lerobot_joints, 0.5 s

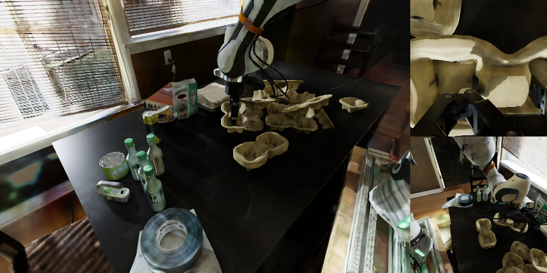R joints -7 30 -7 -122 7 151 -51, 552 -144 104, 0 0 -100, -54 84 0, 60. Camera 199 506 540, 50 -64 -58, -80 -59 -4
{"j1.pos": -7.1, "j2.pos": 29.7, "j3.pos": -7.1, "j4.pos": -121.8, "j5.pos": 7.4, "j6.pos": 150.6, "j7.pos": -51.2, "grip.pos": 68}

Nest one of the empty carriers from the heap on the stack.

{"j1.pos": -7.0, "j2.pos": 29.5, "j3.pos": -7.2, "j4.pos": -121.8, "j5.pos": 7.6, "j6.pos": 150.8, "j7.pos": -50.7, "grip.pos": 22}
